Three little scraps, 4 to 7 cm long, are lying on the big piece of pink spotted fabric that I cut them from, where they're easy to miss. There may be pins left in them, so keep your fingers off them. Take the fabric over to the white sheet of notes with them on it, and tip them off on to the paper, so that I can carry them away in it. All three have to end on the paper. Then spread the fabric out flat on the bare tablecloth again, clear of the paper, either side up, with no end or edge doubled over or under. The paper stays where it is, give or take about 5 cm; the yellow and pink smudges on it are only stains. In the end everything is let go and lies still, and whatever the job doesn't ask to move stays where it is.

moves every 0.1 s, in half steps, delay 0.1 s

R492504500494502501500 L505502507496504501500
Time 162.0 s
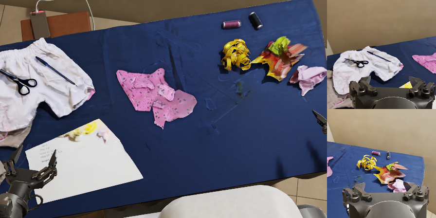C578 R615783314459560569587503549090e600759186 L422779284511559580599500486089e440735142

R481506502487504502500 L509504516492508500500
R462508505480504500493e545466486 L517504530487514504493
R452510505473504501493e659328437 L523508537483518505493e332438547
R435518500467502500489 L531508549480524506489e267370579
R423542485452504497492e744178525 L536524544474528507492
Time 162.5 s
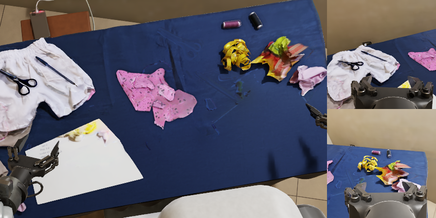C578 R610782318461565565590511543084e612746184 L426780291517567572597500477083e419730151

R402556479444506497489e713200601 L537524548478528510489
R387564476442508497492e673248656 L534526547480526510492e371400660
R401558473452504497495e614328647 L523518531486518508495e423426615
R399552472456502497491e578392652 L520518534488518508492
R405538484464502497492 L530520545486522508493
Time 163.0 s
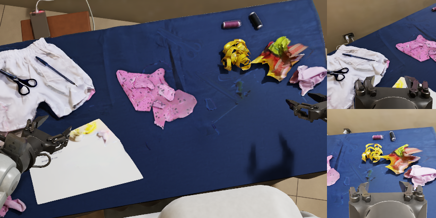C578 R595788317467582546593522528071e647700198 L434784302526579555590501456070e381702185

R427520498478502496494 L524516545490520508495
R428516502482504497491 L524520543492520509491
R424518502478510498492e514484629 L532524547490524508492
R424516502480506498495e507484630 L528522544493522507494
R425520500482506497492 L526524544495522505491
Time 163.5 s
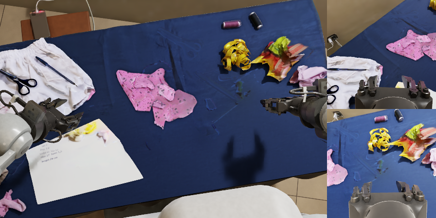C578 R578794317472591530596525513058e654694228 L443789314530585542579502439058e375684219

R426526502482510497493 L532526547495526505493e530444626
R434522503484508497494 L528522546497524506495e535450613
R438524504487510495492 L522526545497524504492
R434526505487514495493 L530532547498528502493
R443524501489508496495 L523526539500522502495
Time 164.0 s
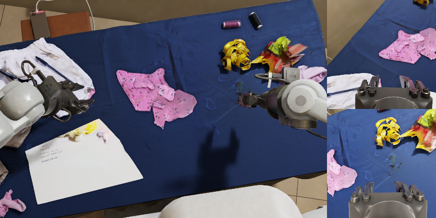C578 R562799318477595520597524497048e650693256 L452795325537588531563501422047e382675246

R445526501489510496492 L525524541502524500493
R438530504489516496493 L532532545502532498493
R451520503492508498495 L522524535502522498495
R453522501493510497500 L518526534501522496500
R448530504491518496500 L529532538501532494500
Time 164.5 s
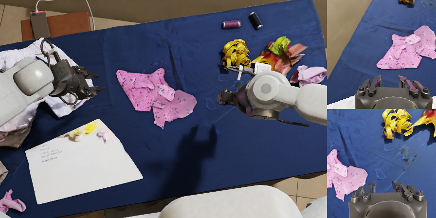C578 R549805318482597514597520484039e640695278 L459801334544587523544502410039e391676264

R436534504491518496500 L529540548503534493500
R440534505493518495500 L526542544504534491500
R445536501495518495500 L521544539502534490500
R447536500495516495500e447558541 L521540539502534490500
R468524498494510497500e473556515 L509526528501518494500
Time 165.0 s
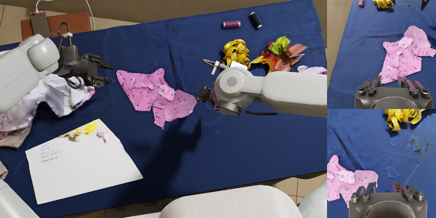C578 R536812320488599511593515466039e627701294 L468810342557582508512501401039e402685278

R470522496496510499500 L506524524501514494500
R478524500496512497500 L511526518500520492500
R476524499496510497500e474548509 L513530519500520492500
R485514501498508498500e487548495 L503518517501512496500
R487516495496508499500 L502514513501510496500
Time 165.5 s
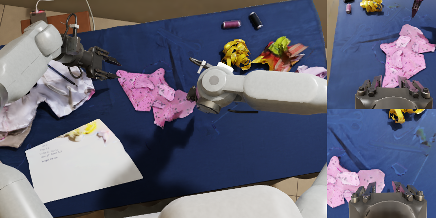C578 R530817320491599509589512457039e620711297 L471817346563578497495500400039e410696285

R488516498496506499500 L506512509501510496500
R490514500498506498500 L507516507499510496500
R494510501498506498500e491536492 L505512507499508496500
R494510499e494540489 L502510509501506496500
R492512498498506500500 L503508507501506496500
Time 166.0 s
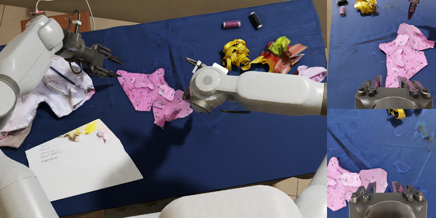C578 R528820320493599508587510452039e617718297 L472820348565576491487500401039e416702288

R494512497 L505510507500506498500e526514513
R494508501498504500500 L505510507500506498500e528516514
R498506502e495522493 L500508502
R500504502e497520493 L496506499
R498504498
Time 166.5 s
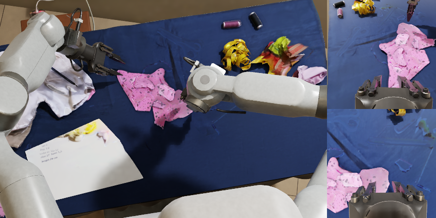C578 R527821320493600507586509450039e616722296 L473821349566574489482501402039e420706290

hold
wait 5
R505522497 L500510498
R509542494 L501520496
R508542491 L501520496
R505528493 L500512500
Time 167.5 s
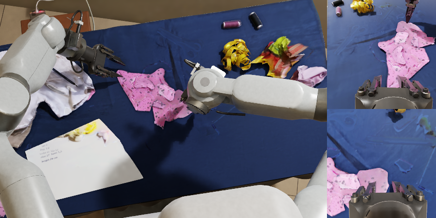C578 R527826319493600507586509449039e616724295 L473824348566574489482501402039e420707290

R500514498500500500479e498520491 L500506502
R500510498500500500479e500520490 L500506502
R501508496498500500468 L500506500
R503508494498500500478 L500508500
R501506496500500500488 L502508502
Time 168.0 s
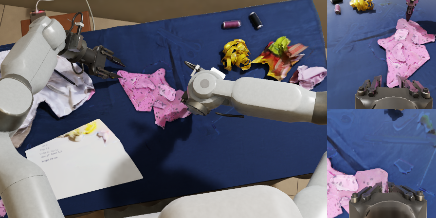C578 R528829319493600507586509450011e616727293 L473826348566574489482501402039e421709290

R501504496500500500492 L502508502
R499488496503500507492 L502504500
R498474498508500514492 L502504500
R496464499511500518492e549496459 L502506500500502500495
R496466501511500518492e545500458 L502506500500502500495
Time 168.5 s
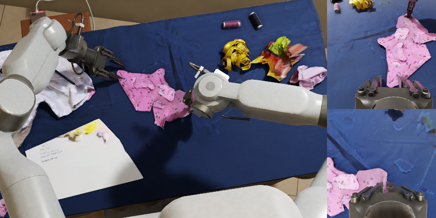C578 R527826320488599511585516450009e620726291 L473827348566574488482501402038e422710290

R494472497507500516492 L500506500
R496476497506500511492 L500506500
R494478499506500509492 L500506500498498500488
R494482499505498507492 L500506500498498500488
R494486497503498507492 L498506500500498500492
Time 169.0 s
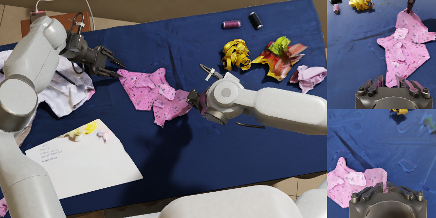C578 R526821321477596517582528451009e627726284 L473827349567574488481500402029e423711290

R492486498503500507492e512506480 L498506500
R493486497503500507492e512508480 L498506500
R493488497503498507492 L498506498
R494490497503498507492 L498506498
R496492497 L498506500500500502475
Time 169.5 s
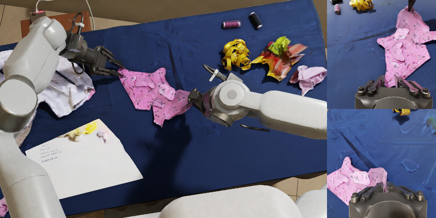C578 R525819321472594520581534452009e630726281 L473827349567573488482501402025e423712290

R497494495 L498506500500500502475
R495494495 L498506498500500502485
R495494495 L497506495498500502492
R496496497 L497504495498500502492
L499504496500500502492
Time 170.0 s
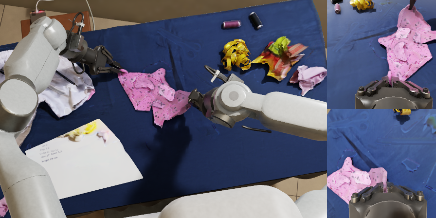C578 R525818321471594520581535452009e631726280 L473828349567574488482501402009e423712290

L498502498
L498502498
L498502498
L498502498
L498502498
L498502498
L498502498
L498502498
L498502498
L498502498
L498502498
L498502498
L498502498
R500498502 L498496498503500507492
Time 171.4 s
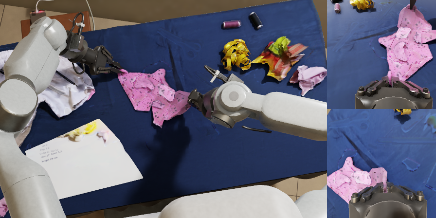C578 R525818321471594520581535452009e631725280 L473828349566574489482501402009e422710290

R498494502 L499490496506500511492
R495490503504500503492 L499480494509502518492
R495486503503500505492 L503470494512502523492
R497488504503500505492 L507462495517502528492
R499490504 L512462492519502528492
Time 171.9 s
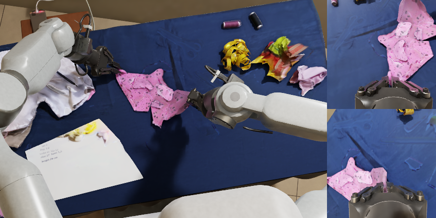C578 R523815321469593522580538453009e631725280 L472825349553585496482506402009e420698291

R498492502502500502492 L516464489519504528492
R497492504502500502492e504508489 L517468487517504530492
R497492504502500502492e505508487 L518468489519502530492
R500496502502500502492 L518470491519502530492
R498488502502500502492 L519466487517502530492
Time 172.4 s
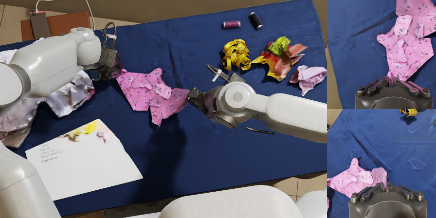C578 R522813322466591523579541454009e632725278 L473819347526596511479517404009e423678292

R498482502501500504492 L518460489516502532492e526462503
R489470502497494506492 L501450482509496526492e511464496
R483460505493488507492 L497444475502490519492
R472468509491484504492 L471456470495484513492
R469484512491480502492 L461472462493480507492
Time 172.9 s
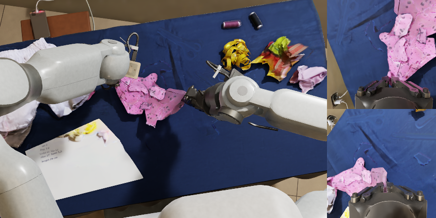C578 R518806320460590517580543458009e632724278 L471809342501598519479519404009e427669292

R467492510493482503492e474524517 L456484467493480503492
R466496508498484502492e470530517 L456488465496482499492
R458502498498482502493 L453490458500480500492
R454502493500480500493 L450492454500478500492e472472474
R454500497500480498493 L455494450500480498492e482468476
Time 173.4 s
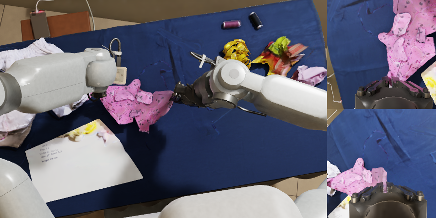C578 R509804320457590505585543471009e626728284 L458807331495599514497514401009e419665286

R452502497500478498493 L450492456502480498492
R452502497500478500493e453528523 L450494452500478498492
R450502494502480500493e451530521 L452494452500478498492e477476473
R446504494502480500493 L454494452502478498492e487468475
R447504492500478498493 L452492452502478500492
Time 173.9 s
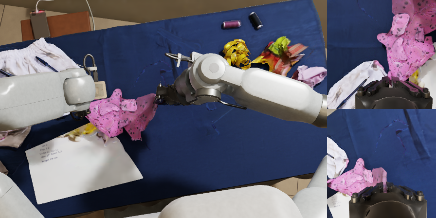C578 R497804317456590498589543489009e615733290 L445807318493599514516515402009e412659279

R448502496502478498493 L455494448502478500492
R444498493502478500493 L455492450504478499492e480476468
R444500493502480498493 L457492449502478498492e489470471
R445498491506480499493 L455488450506478501492
R447496490508480502493 L463490452508480500492
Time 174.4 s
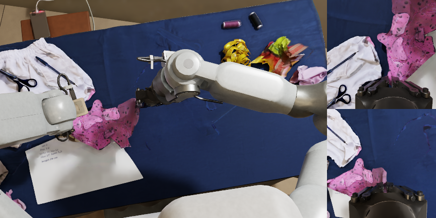C578 R484803314458590491590543507009e603735297 L432806305490598515535517408009e407654272

R457496490508482502493 L470492453506484499492e494476476
R465498493506486499493 L476492467506486501492e515468495
R480500498502494498493 L486492487504492501492
R485502501502496498493 L492494488504494499492
R487502502504494501493 L492492490506492499492e520478504
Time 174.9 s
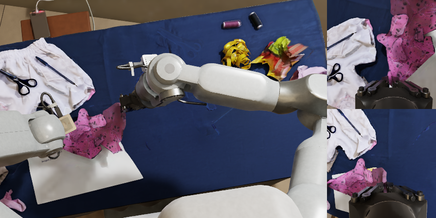C578 R474801311458590490588544520009e595736301 L425805296487598517546521414009e404651267

R486502499504492501493e489488512 L491494486504492501492e528476512
R487502502504494501493e489486512 L489492492504496503492
R491502504 L493494495504496499492
R493502503502498498493 L496494497504496499492
R493502503 L496494497504496499492e519486508
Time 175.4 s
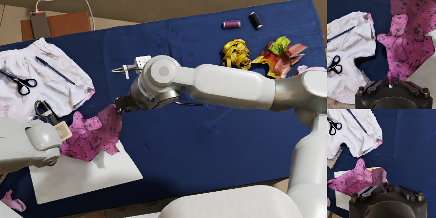C578 R471801309457590490586544526009e593734303 L423804292485597519550524417009e406648267

R495502505502498498493 L498496498504496499492e522486510
R495504505504498501492 L494494499
R495504505 L496496499502496500492
R498504502 L499496504
R500504502e497492506 L503496505
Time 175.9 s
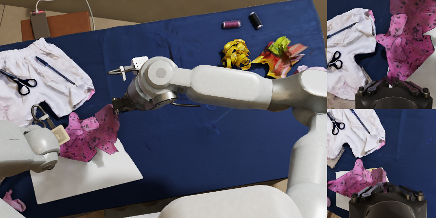C578 R469800309457590491585544528009e591734303 L421803290485597520552525418009e408647268

R502504502e497492506 L503496507
R503504505 L503496507
R503502505 L502496509
R501502504 L502496509
R501502504 L503498507
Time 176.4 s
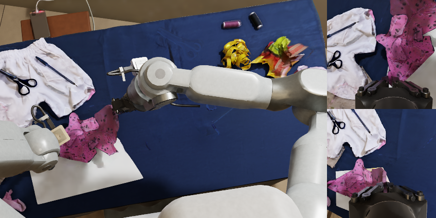C578 R469801309457590491585544529009e591733303 L421803290485597520552525419009e408646268

L501498504
hold
hold
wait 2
R497500493507498505492 L499500496506498501492
R496498487512498511492 L498500491512496502492
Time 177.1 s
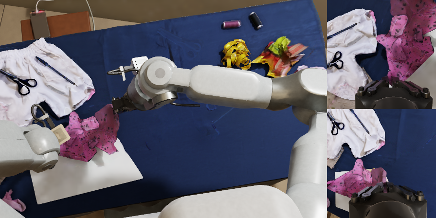C578 R469801310456590492585544529009e592734303 L421803291484596522552527419009e408647267

R498498471517496516492 L497504475513492498492
R496498469521496518492 L496506469513490496492
R497500465521496518492e546510472 L494504470513488494492
R496498467519496518492e544508474 L495502473514488492492
R496494469521494518492 L489498475514486492492
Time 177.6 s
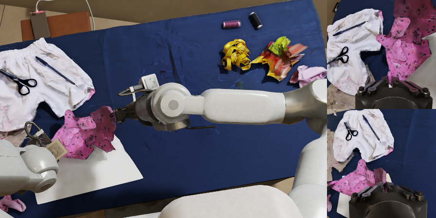C578 R467800307443582507578550538009e600737298 L420803288484593534559537428009e401650262

R492492470521494518493 L486494477512486490492
R484492468519494518493 L480492480511486488492
R477490471521494518493 L473490482511486486492
R474490466521492518493 L471490480511486486492
R473490460519490518493 L468492477511486486492e475492438
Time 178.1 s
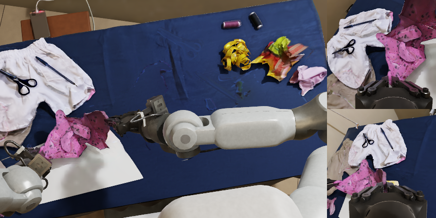C578 R462797304430569521567553552009e606740292 L416801284489590543571537441009e394650251

R473490460519490518493 L470492476512486488492e478496445
R471490460519492518493 L470492476512486490492
R474490458519490518493 L477492473514488492492
R476490457519488518493 L481492474515490497492
R481492460521488518493 L487494471515490499492
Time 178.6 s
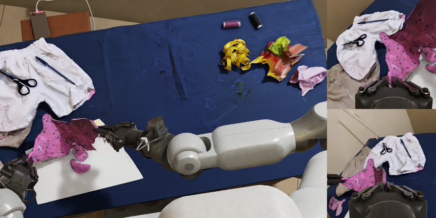C578 R455794297418551527554551567009e607744288 L409798279492584554580537453009e389649239

R485498464519490516493 L493494472517490497492
R488504465520490514493 L497496473517490497492
R486502467520488514493 L497498473516490499492
R486504465520486514493 L503500472516490501492
R486504467520488514493 L506502471514490501492
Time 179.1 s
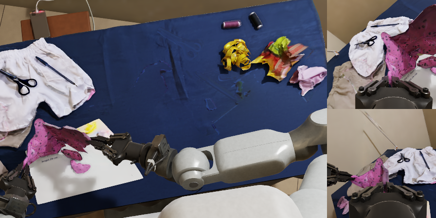C578 R451791289409532526538544581009e608747285 L407796275488574567584544467009e384656233

R494508478511492508493 L506504479508494500492
R494508478509492506493 L506506481508496500492
R491502482515492509493 L505502485512494500492
R492506478513492509493 L502506480510494500492
R495506485506496503493 L502504488
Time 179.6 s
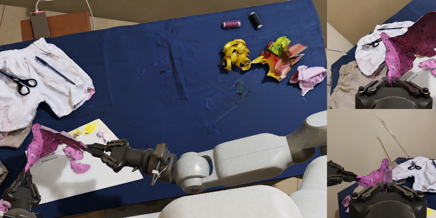C578 R448791284405520522528535589009e607748284 L408796271483565574585548477009e378667226

R496504489506496503493 L500506488504498501492
R494502489507496503493 L502504490506498501492
R496506487507496503493 L503506486506496501492
R494504487507494505493 L502506490506498501492
R496506487509494506493 L502506488506498501492
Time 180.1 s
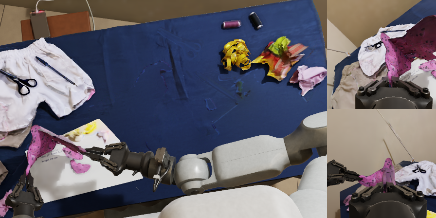C578 R447792281403515519523531592009e606750283 L409796270482560578585549482009e376673221

R496506491507496503493 L500504490
R498504491 L500504490
R499500496 L499502494e498504487
R499498496 L501504496e498504487
R499498496 L500502498
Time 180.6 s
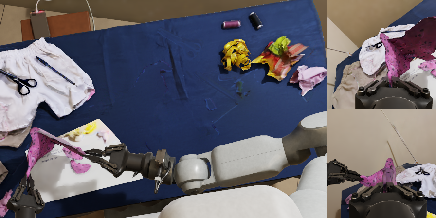C578 R447792280402512518521527594009e605750283 L409797268480559579585550484009e376676218

hold
hold
hold
hold
hold
R494500489 L491500486502502498492
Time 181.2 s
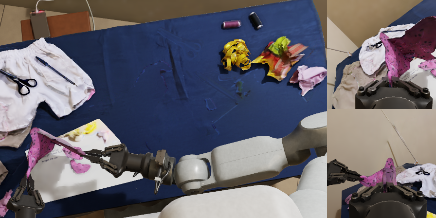C578 R447792280402512518520527594009e605750283 L409797268480559579585550484009e376676218

R490500478 L481502474
R496506489500504498493 L462510474500512498492
R502510509503508496493 L455512489501520494492
R505508515504506499493 L456514496502518498492
R504508513504502501493 L470512498506514499492
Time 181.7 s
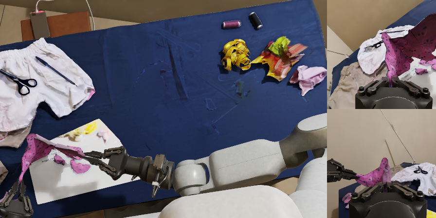C578 R446794279403514521524525594009e604752282 L403798265491557582585547477009e376673221

R498506498504498503492 L498506489504498501492
R494502480504494503493 L510502482501486506492
R491498472502492502493 L528498481499484504492e493524464
R495500485 L519498487498490500492
R496500491502496502493 L515496495500492500492
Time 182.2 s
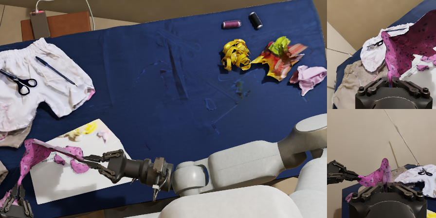C578 R445794276402511518520524595009e603753282 L403799262486555582585550481009e375677217

R494500489 L511496494500492502492
R494502489500496500492 L515498495500492500492
R494502491 L511498496500492502492
R495502495500496500492 L511498496500494502492
R495500493 L511496498502494500492
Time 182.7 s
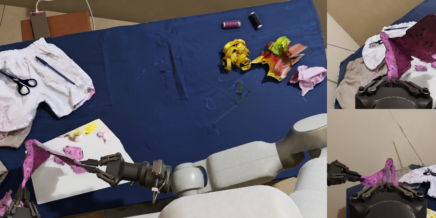C578 R444793273402510515517524596009e602753282 L406798261480555581585551487009e375680214

R497502495502498500492 L511496498502494500492
R495502495 L511498498500494502492
R498504500 L506498501
L504498503
R502504502
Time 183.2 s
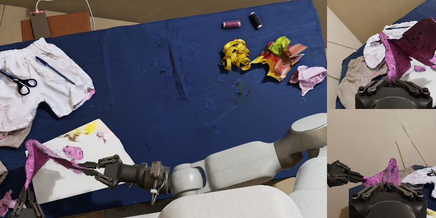C578 R443793271401509513515523596009e601753282 L408798260476555580585552490009e375683211

R502504502
R502504502
R502504502
hold
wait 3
R502496511494502499492 L498496508496502499492
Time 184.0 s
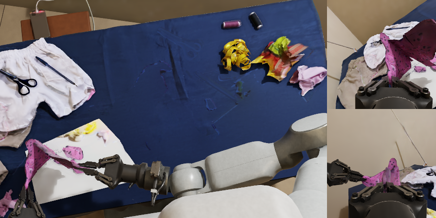C578 R443793271401509514515523596009e601753282 L408798260476554580585552490009e375681212

R502492521491504496493 L495492515490502498492
R505480536485508493492 L496486532484506497492
R506472544480512490492 L500482543482506497492
R512468553476516487492 L502478551480508498492
R514466554474516487492 L506478554476510499492
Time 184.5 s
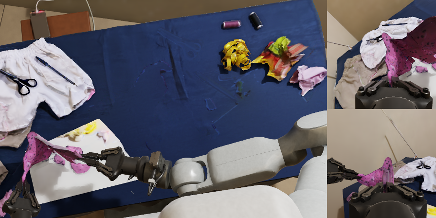C578 R445793279404520519525534590009e604751284 L406796266479565573585549481009e378669221

R518466552474516487492 L512478555478512500492
R519468551474516485492 L516480554478512500492
R524472543474516485493 L519484549477512504492
R527470540474516485492 L523482551479514504492
R533478539472514484492 L533488549479514504492e517474507
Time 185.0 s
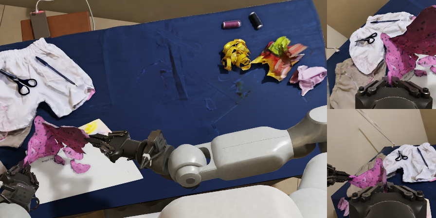C578 R451790292413541526546550574009e607746286 L409793277484581557582543463009e386651231

R535476539474514485492 L533490551480516506492e508490510
R543482543477516483492 L541492551482518509492
R545482539477514483492 L541496551483520513492
R552486539475514483492 L551502551485526515492
R555488541475514483492 L555504552487528516492
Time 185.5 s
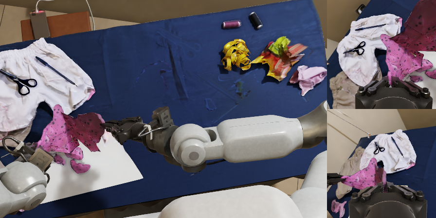C578 R463790301425562525564556552009e610740289 L418791288483589543571541443009e390649239

R557492540476514485492 L558508548487526514492
R561496540478514486492 L558510548487526514492e578486621
R547500532486510489492 L542508535492520509492e580476599
R548502534488510489492 L543508533493518505492
R559508530482510488492 L549512532489518506492
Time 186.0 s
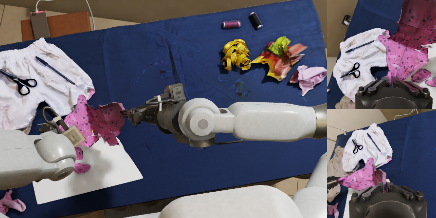C578 R477791309437575518576556534009e615733290 L431793299482591537553541426009e403647263

R562506537484510487492 L552512539491520506492e582486571
R564506535486510487492e526460501 L556512537491518504492e593482567
R565506531484510489492e529458499 L558512536489518504492
R571508532484512489492 L560510538491518502492
R571510532486512489492 L558512536492516500492e566500537
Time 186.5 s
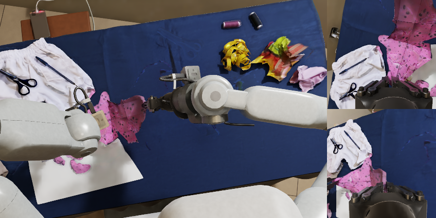C578 R492794314447584510584551518009e621726290 L445795307484594531538535415009e421645277

R572510528486510489492 L561514534490516500492e566502537
R570510526485510491492 L562512537490516500492
R570512526487510493492 L561516534490512498492
R573514524489508494492 L563518533492510498492
R561512520493508495492 L550516526494508499492
